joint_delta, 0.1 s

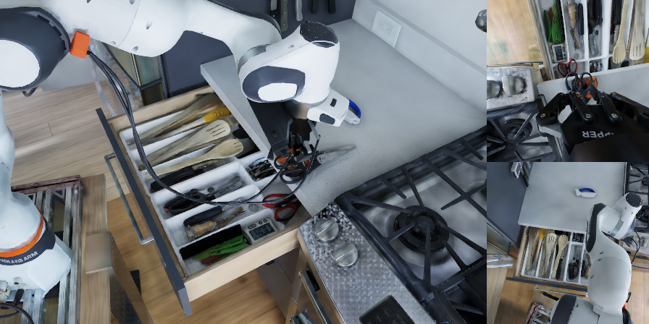R joints 1 18 1 -106 8 124 -11, 625 50 85, -2 11 -99, -14 98 11, 40. Camera 376 -559 798, 14 64 -75, 98 -21 0

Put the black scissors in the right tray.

R497512501498509514495499
